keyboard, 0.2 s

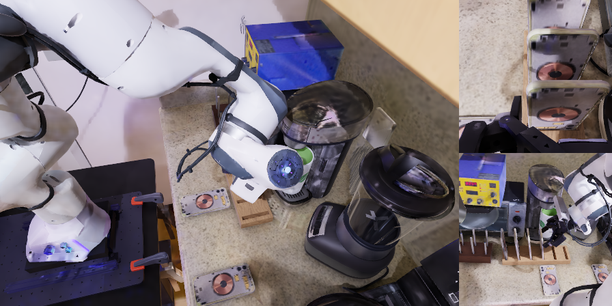R 45 627 522, -16 73 66, 97 0 23, 84. Camera 749, 0 75 66, 100 0 0

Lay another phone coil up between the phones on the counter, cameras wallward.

-
